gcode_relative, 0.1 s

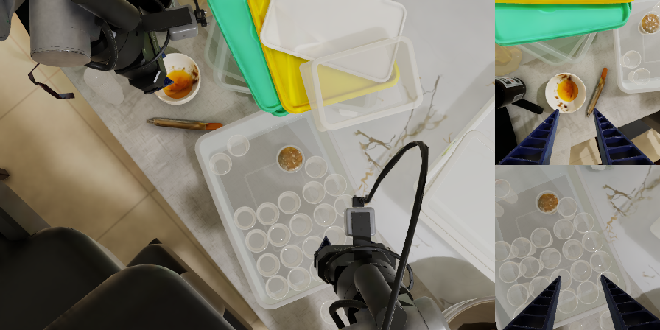R 315 -128 121, 32 35 -88, 72 -70 -2, 55. L 322 294 179, 29 -17 -94, -51 -86 0, 48. Camera 204 -4 965, 11 10 -99, 68 -74 0

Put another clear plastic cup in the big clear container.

T1 G91 G1 X-20.3 Y-14.1 Z-8.0 A-3.9 B3.3 C1.0 S55.5
T2 G91 G1 X0.0 Y0.0 Z0.0 A0.0 B0.0 C0.0 S47.0
